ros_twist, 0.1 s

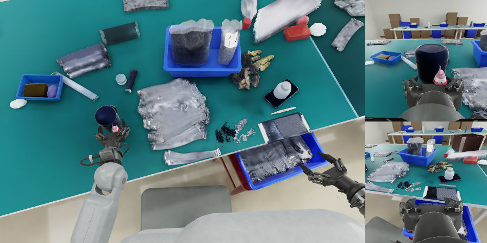R 286 -453 174, 74 32 -59, 39 -92 -1, 89. L 494 299 113, 89 18 -42, 20 -98 0, 89. Camera 116 24 1035, 37 -2 -93, -5 -100 0

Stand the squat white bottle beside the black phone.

right_twist: {linear: {x: 0.000, y: 0.000, z: 0.000}, angular: {x: 0.00, y: 0.00, z: 0.00}}
right_gripper: {position: 0.089}
left_twist: {linear: {x: -0.077, y: -0.014, z: 0.031}, angular: {x: 0.00, y: 0.00, z: 0.00}}
left_gripper: {position: 0.089}
